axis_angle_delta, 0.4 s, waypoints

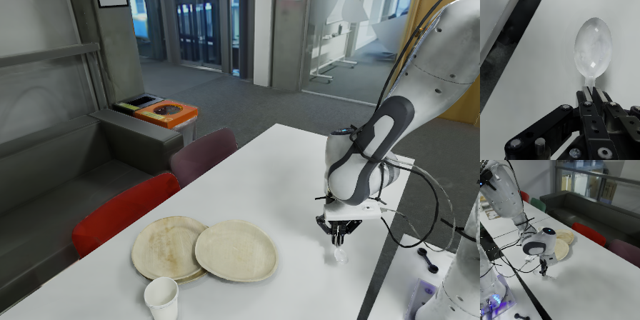R 301 -85 71, -15 4 -99, 81 58 -10, 8. Camera 131 591 727, 53 -67 -51, -78 -62 0

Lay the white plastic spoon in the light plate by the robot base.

position: 13.2 6.0 4.5; rotation: 0.08 -0.17 0.98 21.1; gripper: 0.0
